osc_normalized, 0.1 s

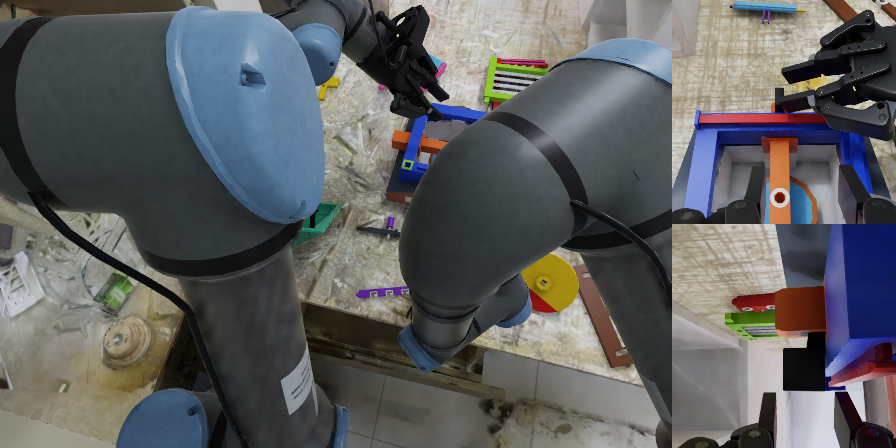R 594 -106 137, 89 -13 -43, 15 99 1, 31. L 607 27 230, -6 -71 -71, -100 8 0, 40. Camera 91 7 885, 36 21 -91, 23 -96 -13

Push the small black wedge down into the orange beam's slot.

[0.011, -0.001, 0.020, 0.010, 0.050, 0.014, 0.51, 0.000, 0.000, 0.000, 0.000, 0.000, 0.000, 0.09]
